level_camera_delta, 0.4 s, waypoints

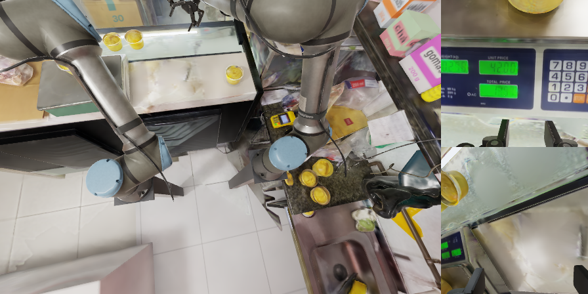R -148 545 765, -52 83 -20, 84 46 -29, 87. L -623 630 727, 9 91 -40, -98 0 -22, 38. Camera 746, 7 95 31, 100 -7 0

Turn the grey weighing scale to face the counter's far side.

R500500500500500500501 L507401469500500500549
